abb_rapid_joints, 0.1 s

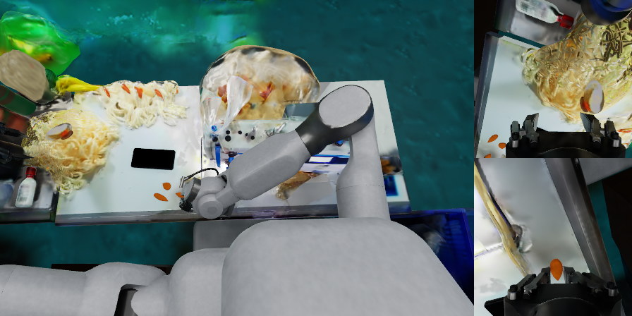R joints -152 -87 98 115 -55 26 -50, 253 202 27, 17 40 -90, -92 38 0, 18. L joints 83 32 -10 -61 113 22 -79, 377 609 210, 11 -32 -94, 94 34 0, 64. Camera 106 29 945, 28 -1 -96, -4 -100 0
T_ROB_R: MoveAbsJ [-152.4,-86.9,98.1,115.4,-55.4,25.9,-50.2], vmax, fine, tool0;
T_ROB_R: g_MoveTo 18.3;
T_ROB_L: MoveAbsJ [83.4,32.2,-10.4,-61.0,113.3,21.8,-78.6], vmax, fine, tool0;
T_ROB_L: g_MoveTo 63.6;

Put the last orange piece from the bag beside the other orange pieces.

T_ROB_R: MoveAbsJ [-153.2,-87.2,97.4,114.5,-57.1,25.8,-49.0], vmax, fine, tool0;
T_ROB_R: g_MoveTo 4.2;
T_ROB_L: g_MoveTo 64.3;
